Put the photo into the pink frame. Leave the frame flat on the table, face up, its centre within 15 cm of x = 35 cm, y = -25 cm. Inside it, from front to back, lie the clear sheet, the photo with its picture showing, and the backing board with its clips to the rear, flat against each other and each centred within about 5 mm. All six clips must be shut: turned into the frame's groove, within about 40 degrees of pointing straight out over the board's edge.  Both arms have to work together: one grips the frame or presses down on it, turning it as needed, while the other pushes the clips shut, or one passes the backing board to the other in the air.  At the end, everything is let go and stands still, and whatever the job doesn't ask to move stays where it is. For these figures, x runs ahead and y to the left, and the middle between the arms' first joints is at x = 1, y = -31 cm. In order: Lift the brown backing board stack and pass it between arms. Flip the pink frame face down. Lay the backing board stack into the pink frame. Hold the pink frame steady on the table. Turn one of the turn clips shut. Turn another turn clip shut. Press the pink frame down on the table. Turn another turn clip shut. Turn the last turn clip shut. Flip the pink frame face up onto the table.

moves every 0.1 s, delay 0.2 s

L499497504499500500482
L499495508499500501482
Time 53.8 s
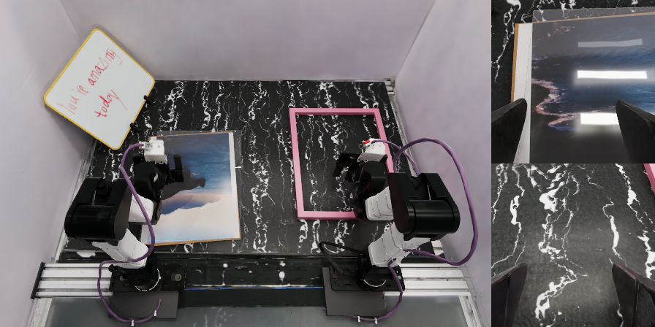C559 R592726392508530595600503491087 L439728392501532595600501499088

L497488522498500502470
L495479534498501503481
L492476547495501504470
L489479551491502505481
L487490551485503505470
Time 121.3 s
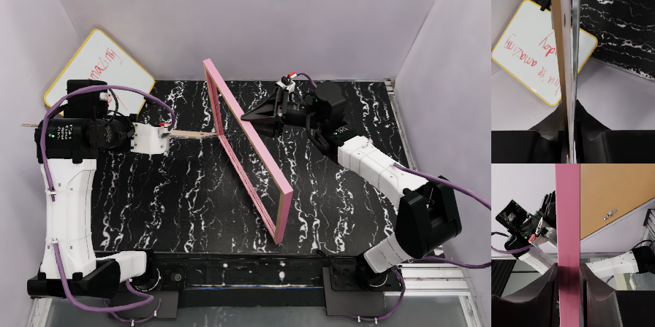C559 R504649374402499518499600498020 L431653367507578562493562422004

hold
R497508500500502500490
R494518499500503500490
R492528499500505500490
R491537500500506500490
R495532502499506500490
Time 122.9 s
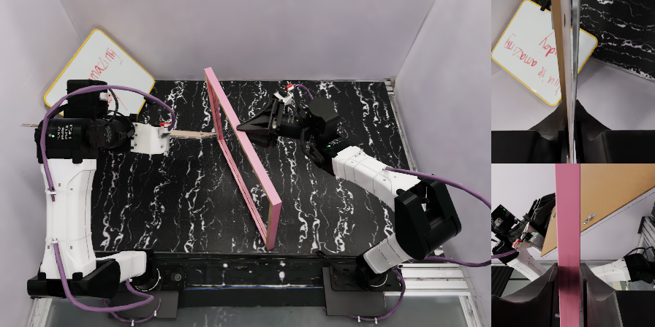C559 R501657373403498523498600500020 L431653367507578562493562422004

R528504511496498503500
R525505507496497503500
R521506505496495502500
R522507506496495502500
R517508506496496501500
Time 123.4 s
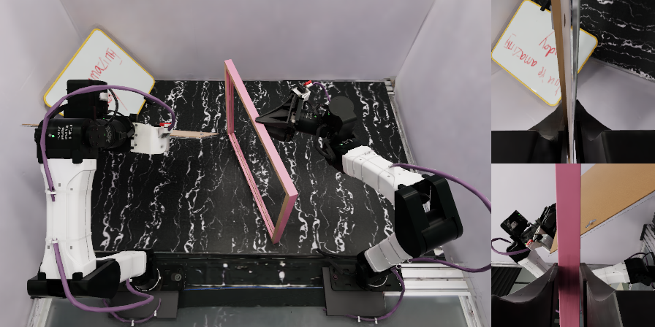C559 R513657379404493527493600500020 L431653367507578562493562422004

R515509506496497501500
R512509503496497501500
R513509504496497500500
R514511506495498500500
R513511506495498500500
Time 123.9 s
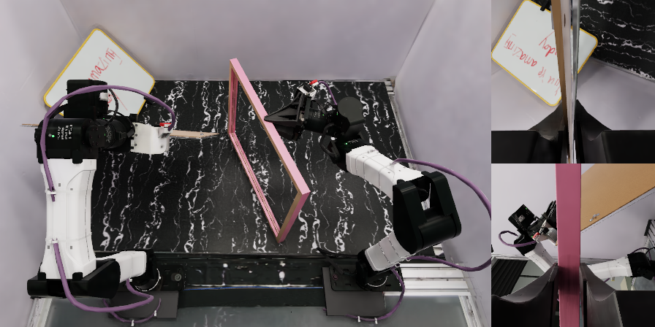C559 R518657380404490524490599499020 L431653367507578562493562422004

R512512506495498500500
R512512506495497500500
R510511505496497499500
R507511504496498499500
R505510502496498498500
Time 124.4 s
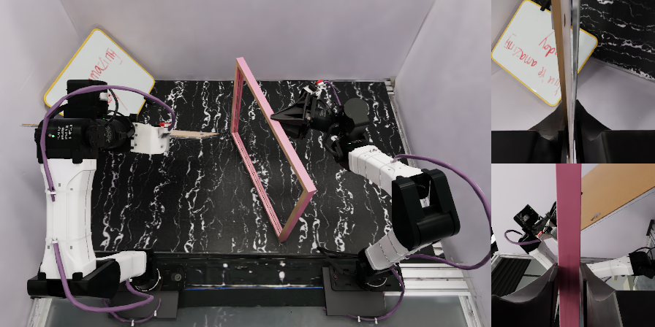C559 R522657382404489524488599498020 L431653367507578562493562422004

R504510502496498498500
R504510503496498498500
R504510503496498498500
R503510504496499499500
R502508503496499499500
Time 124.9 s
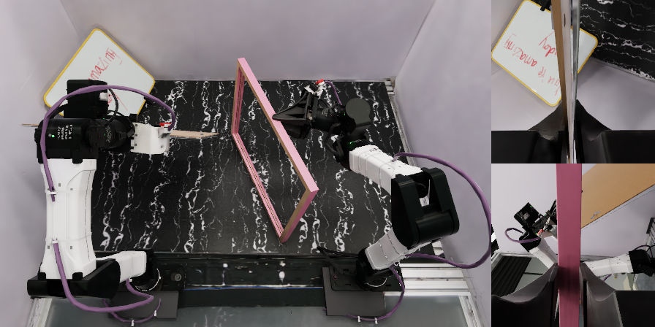C559 R523658382403489523488599498020 L431653367507578562493562422004

R500508502496499499500
R499508502497500499500
R499507502497500499500
R499507502497500499500
R499507502497500499500
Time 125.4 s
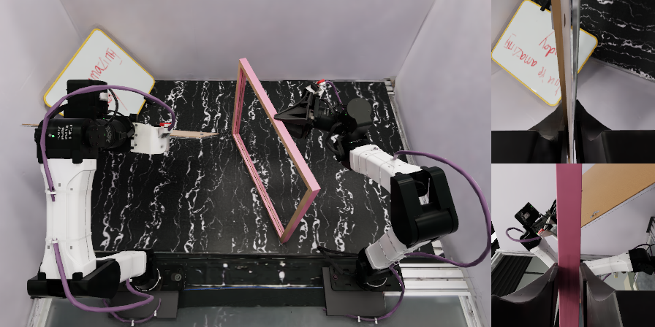C559 R523658382403489523488599498020 L431653367507578562493562422004

R499507502497500499500
R499507502497500499500
R499507502497500499500
R499507502497500499500
R499506502497500499500
R499506502497500499500
R499506502497500499500
R499507502497500499516
R499507502497500499516
R518507510498503497512
R538502516500507496500
R554506523501509494500
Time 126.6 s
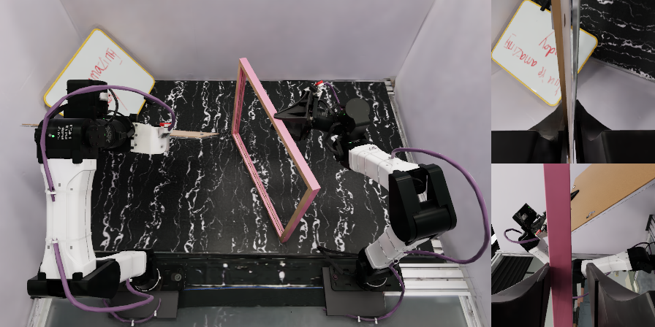C559 R524660383403490522489599496036 L431653367507578562493562422004

R560508524501510493500
R556512521503508492500
R552514518505507491500
R549518517508506491500
R547521515509505490500
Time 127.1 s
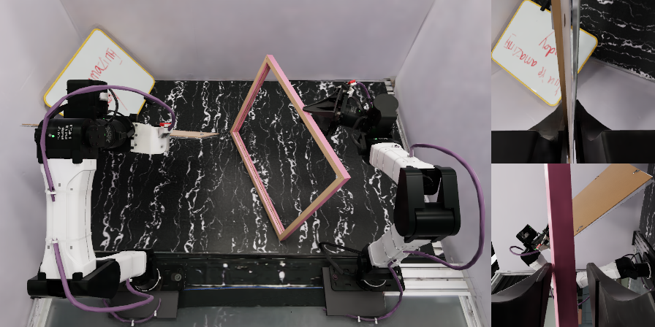C559 R548666394408499539496600493036 L431653367507578562493562422004

R545522514512504489500
R545519514514504488500
R538514512516501488500
R533511511517498488500
R527510509516496488500
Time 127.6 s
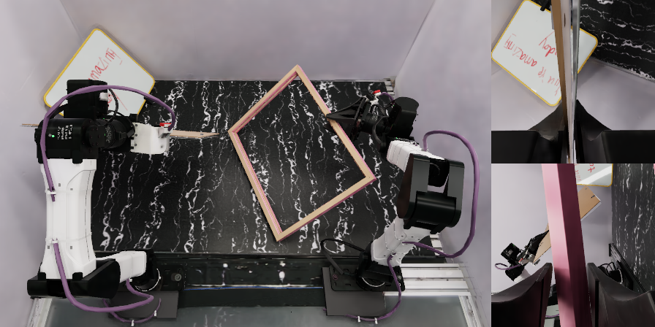C559 R566683400413509548506599491036 L431653367507578562493562422004

R525510509516496489500
R524512507515496489500
R524513507515496489500
R526520508515495487500
R528526510516495485500
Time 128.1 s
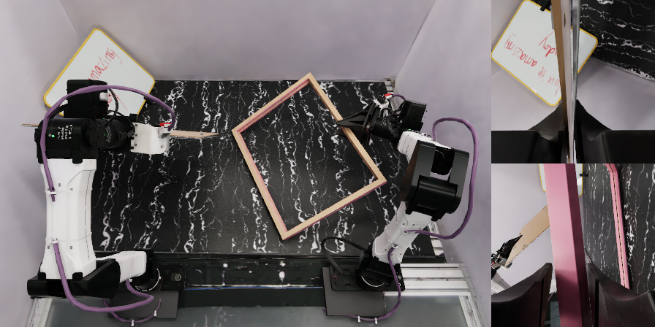C559 R577696404414518548519598497036 L431653367507578562493562422004

R528534510517496482500
R527540510516497480500
R524544510517498478500
R522544514518498476500
R520545516519498474500
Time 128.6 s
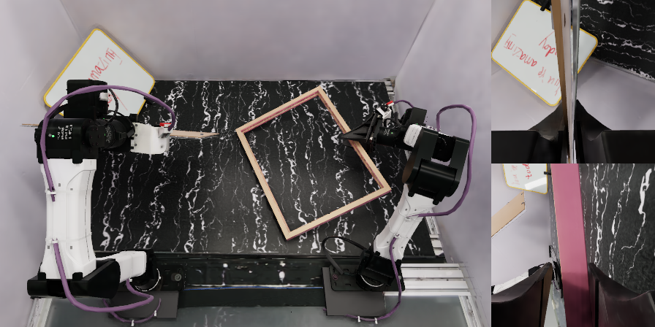C559 R586716405416529546535594505036 L431653367507578562493562422004

R519546517520499473500
R519528518520499474504
R518511518519499475500
R518494520519499475509
R522495521519500469507
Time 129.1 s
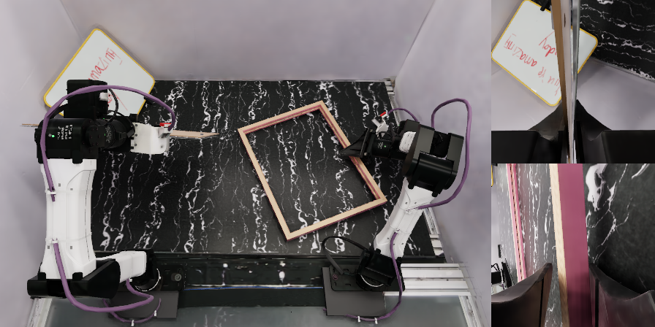C559 R589732404421541547552584515037 L431653367507578562493562422004

R525496522519502466510
R527497522518503465506
R526474521515503471505
R526453521513503477500
R520448516512501482511
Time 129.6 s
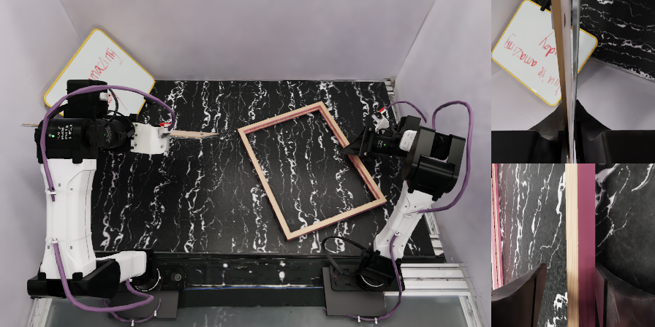C559 R592732406430551550568569525048 L431653367507578562493562422004

R512445513514497487510
R501438502521490488516
R495434493525484489510
R489423484531477487517
R482414476535471487511
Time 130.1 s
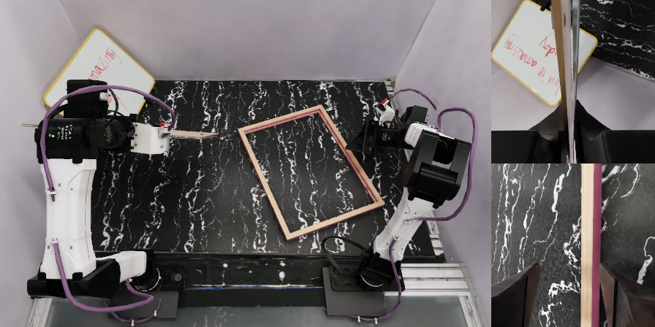C559 R595722405436558551577555534067 L431653367507578562493562422004

R478410470536468488517
R476409468537466489510
R477414470536467490507
R477420471533469491500
R480435475527476494500
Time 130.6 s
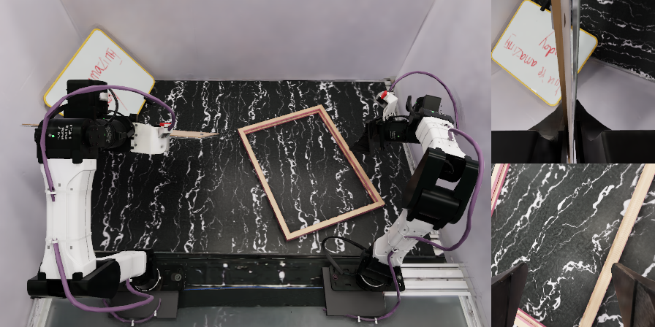C559 R590702395429553546566529569086 L431653367507578562493562422004

R483447480522482497500
R487460487516488499500
R490467494513493500500
R492469499511496501500
R493471502510498502500
